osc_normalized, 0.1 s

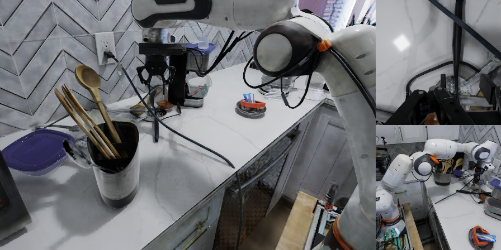R 705 -72 129, -12 10 -99, 68 74 -1, 48. Camera 152 508 483, 48 -70 -53, -80 -60 6

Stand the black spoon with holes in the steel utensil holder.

[0.014, -0.015, -0.053, 0.000, 0.000, 0.000, 0.11]
